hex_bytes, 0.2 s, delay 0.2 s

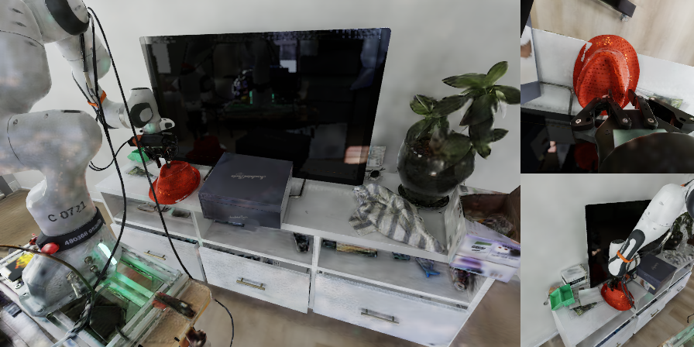R -472 586 1012, 1 100 -1, -99 1 13, 42. Camera 695, -3 54 84, 100 6 0

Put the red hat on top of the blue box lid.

7FA800807800800800839
